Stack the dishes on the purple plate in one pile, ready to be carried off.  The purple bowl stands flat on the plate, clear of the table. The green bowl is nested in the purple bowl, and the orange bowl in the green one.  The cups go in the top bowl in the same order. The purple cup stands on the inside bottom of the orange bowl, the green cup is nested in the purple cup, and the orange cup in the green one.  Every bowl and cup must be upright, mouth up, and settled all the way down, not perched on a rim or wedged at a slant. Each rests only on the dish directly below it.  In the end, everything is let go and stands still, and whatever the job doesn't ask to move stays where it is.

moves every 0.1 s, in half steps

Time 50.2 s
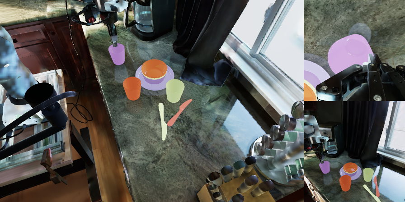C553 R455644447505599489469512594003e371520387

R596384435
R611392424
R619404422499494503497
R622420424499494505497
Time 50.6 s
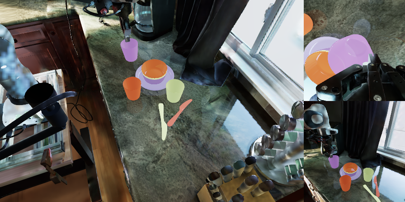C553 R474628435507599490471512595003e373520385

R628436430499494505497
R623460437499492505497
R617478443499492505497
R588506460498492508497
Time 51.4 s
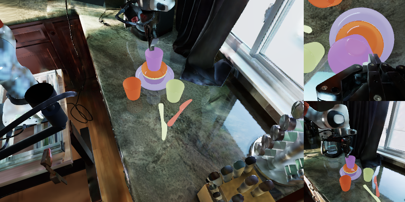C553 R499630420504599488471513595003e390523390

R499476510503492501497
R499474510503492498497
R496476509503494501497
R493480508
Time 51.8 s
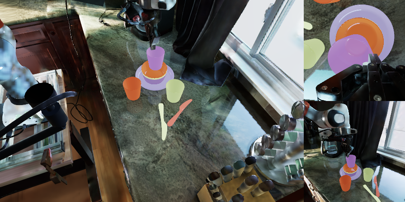C553 R501629421505599488469513594003e390523390

R490484506
R487490505
R486492504
R489496502
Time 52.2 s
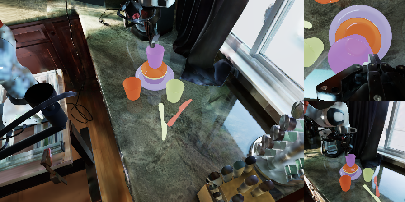C553 R500627422504599489468512594003e389523390

R493500500
R496502498
R499504498
R499504498
R499504498
R499504498
R500504500
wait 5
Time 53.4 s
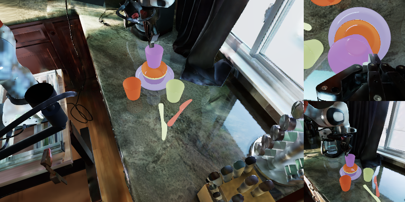C553 R499627421503599489468511594003e389523390

R503518501
R504534500
R507554500497500499497
R513570499
R514572501
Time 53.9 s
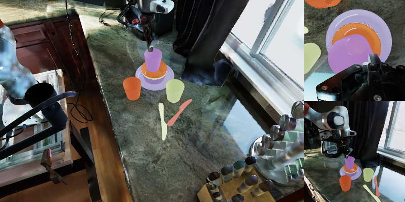C553 R498632421502599489468511594003e390523390

R516566500
R516552500
R514540501
R514524501
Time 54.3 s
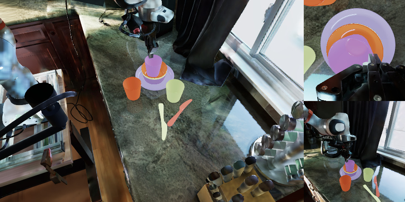C553 R498641421501599489467511594003e394525392

R514514501
R513506499497500495497
R513504499497500495497
R513504499497500495497
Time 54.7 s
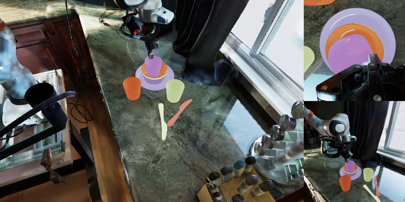C553 R498642421501599489467511594003e394525392

R513504499497500495497
R512504500
R507504500
R504504500499502498532
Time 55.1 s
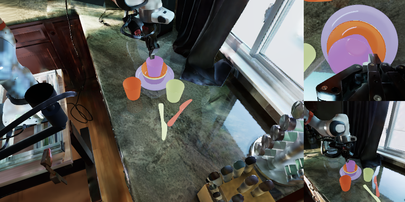C553 R500642421503599488467513593004e395525392

R503502501499502498532
R501500502500502500530
R498498501500502500520
R498498501500500500511
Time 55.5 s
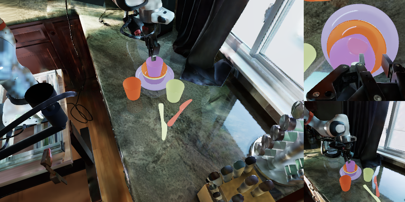C553 R500642421504599487468513594035e395525392

hold
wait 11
R501476497
R501454497
R514428480500504500500
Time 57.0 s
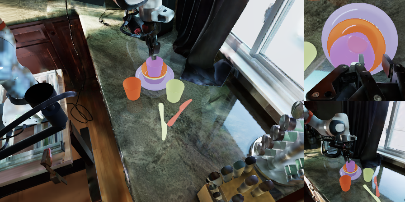C553 R500641422504599488467513594036e395525392

R525410460499506503500
R552424419501514502500
R575448387502518503500
R591492366503520505500
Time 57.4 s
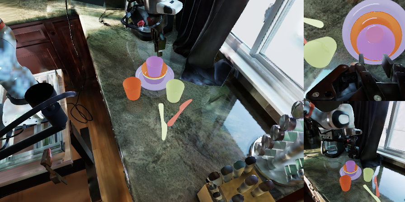C553 R506629413506599487474514596036e393524389

R599528364506522506500
R586566397504516507500
R573590427504510507500
R554574469505504504500
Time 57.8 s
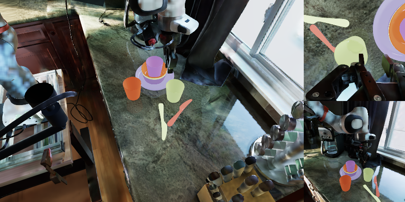C553 R517635391503599487485514598036e402528388

R538548494
R526520505
R520504507
R517500506504496500500
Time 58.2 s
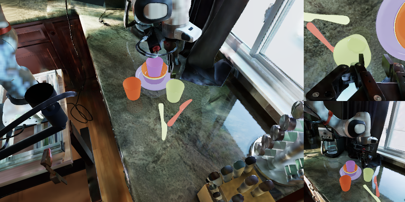C553 R520639391502599488486513598036e406530389

R513502502
R509506499
R503508498
R502506499
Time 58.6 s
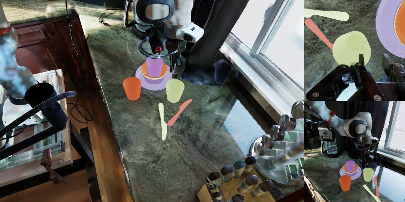C553 R522639391503599489484512598036e407531389

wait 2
R496498500
R496498500
R496498500
R496498500
R496498500
R496498500
R496498500
R496498500
R496498500
R496498500
R496498500
R496498500
R496498500
R496498500
R496512498
R495526496
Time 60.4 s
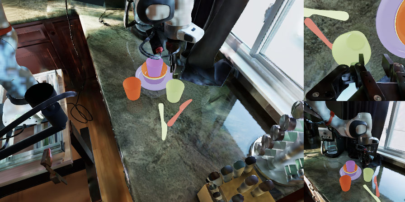C553 R522640391502599489484512598036e408531389

R497540495
R501552495
R509554495
R513552495
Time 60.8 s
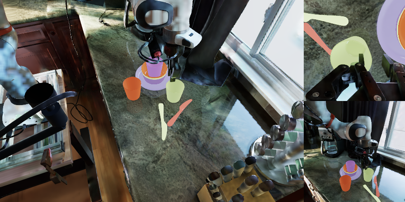C553 R520645391500599488484512598036e409531389

R514540496
R515528498
R516518500502500496465
R514514501502500496465
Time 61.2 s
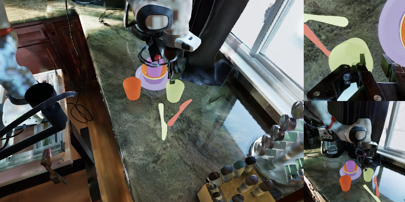C553 R520647390500599488484512598027e410532390

R514514501501500495468
R513514499501500497478
R508512498501500497488
R503508498
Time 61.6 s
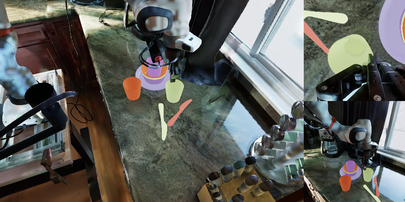C553 R521648391502599488484512598003e410532390

R503508498
R502508499
R500508500
R500508500
R500508500
R500508500
R498486501
R498466501
R498428504501498502497
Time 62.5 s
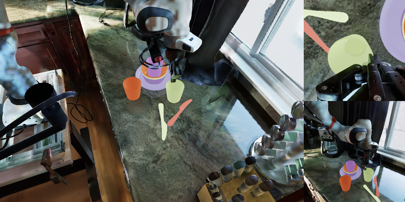C553 R522648390503599489485512598003e410532390

R494390506501496502497
R481350518499492503497
R467324531499488503497
R444324556499484503497
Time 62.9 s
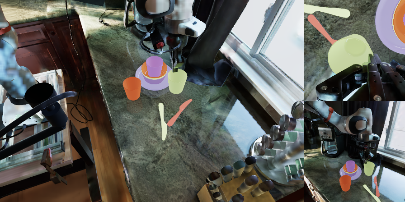C553 R523634392504599490482511598003e406530389

R428334572498482504497
R411370594496482505497
R399400605495482503497
R396446607494486501497
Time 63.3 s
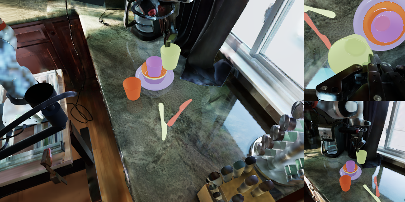C553 R514615407504600492472509596003e395525388

R394480601492490502497
R410516571492496502497
R428536544491500501497
R456526512493502500497
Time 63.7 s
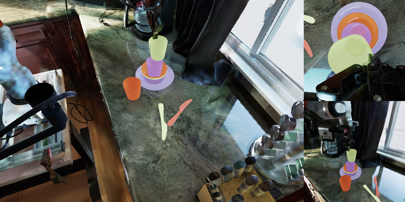C553 R502617422503600492466509594003e389523389

R474508495494504497497
R484490488495504496497
R489480490494504494497
R491478489494504494497
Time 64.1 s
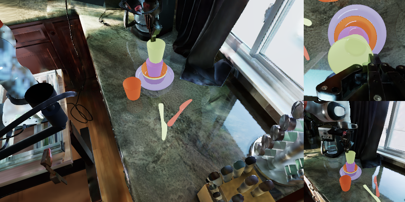C553 R501620423502600491466509593003e389523389

R489478490494506494497
R489480493497504495497
R489486497
R492494498
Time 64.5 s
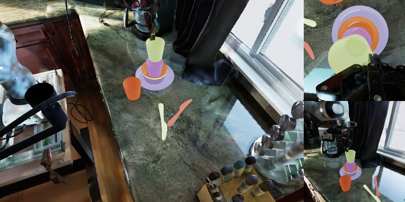C553 R499617422505599490468511594003e386522388

R496500500
hold
R503504501
R505502501
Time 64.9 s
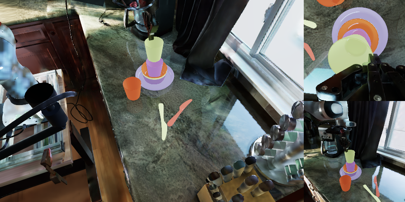C553 R499617422505599489468512594003e385522388

R505502501
R505502501
R505502501
R505502501
R505502501
R505502501
R504502500
R504502500
R504500500
R504498500
R504498500
R503498501
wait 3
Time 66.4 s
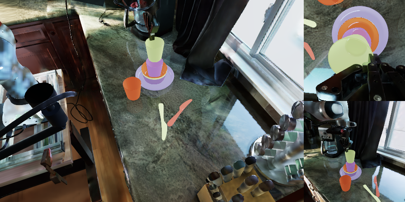C553 R499618422505599489468512594003e386522388

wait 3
R499520498
R499540498499500503497
R498566497498500504497
R499584494
R497588495
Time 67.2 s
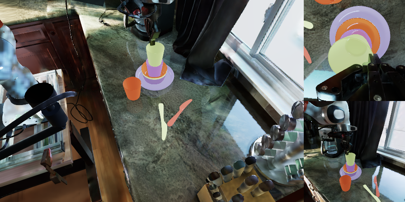C553 R500624422503599489467512594003e389523390

R494584494
R493566495
R492550493
R492528493
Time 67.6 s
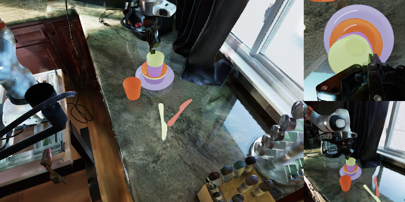C553 R500636422502599488467512594003e393524391

R492514493
R492504493
R492502493
R490502494
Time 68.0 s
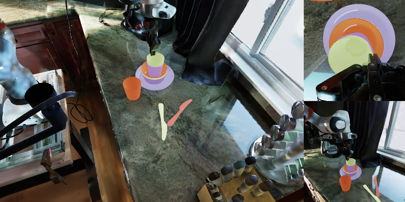C553 R500638422502599488467512594003e394525392

R491498496
R491496496499502498532
R492494498498500501532
R495496499500500500530
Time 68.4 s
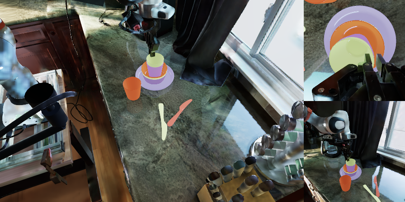C553 R499637421503599488468513594020e393524391

R498498501500500500520
R498500501500500500510
hold
hold
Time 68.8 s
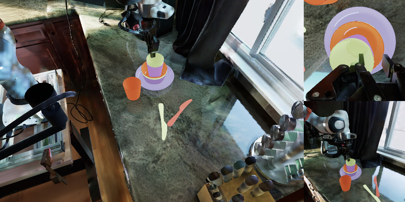C553 R499637421503599488468513594035e392524391

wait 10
R502478499
R500456500
R485432483
R466416466
R430434432
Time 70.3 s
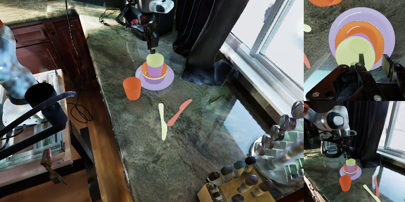C553 R499631420505599488469513594035e389523390

R400460403
R375508381502496503500
R363542372504494502500
R385568394504494500500
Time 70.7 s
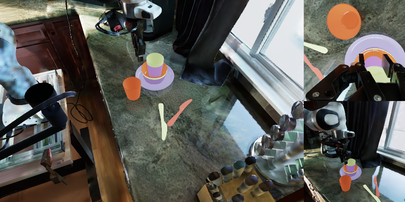C553 R486629405503599487471514595035e376520383

R409584419506492499500
R443562457506492499500
R468536481504492500500
R488510495502494499500
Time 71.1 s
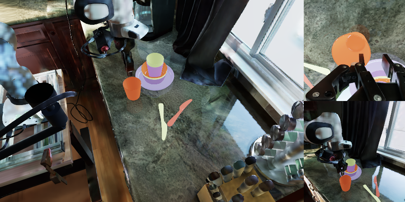C553 R475640395503599488470512595035e369519379

R497496499502494499500
R500492500502494499500
R500492500502494499500
R499494498
